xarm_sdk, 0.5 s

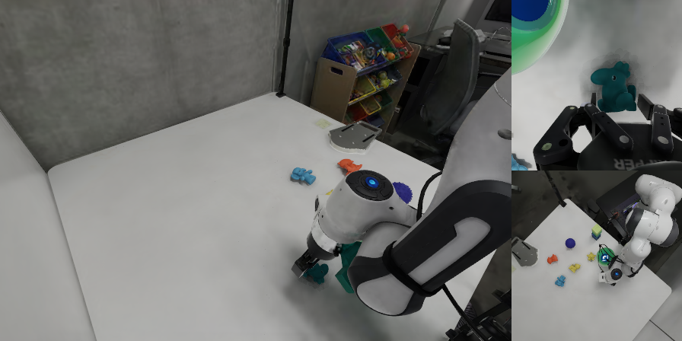R 505 252 34, 17 4 -99, -21 98 0, 66. Camera 283 534 641, 66 -36 -66, -46 -89 2
arm.set_servo_cartesian([505.4, 252.3, 33.5, 180.0, 9.9, -167.6])
arm.set_gripper_position(644)

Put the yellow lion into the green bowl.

arm.set_servo_cartesian([520.4, 211.2, 102.5, 180.0, 8.0, -167.6])
arm.set_gripper_position(696)
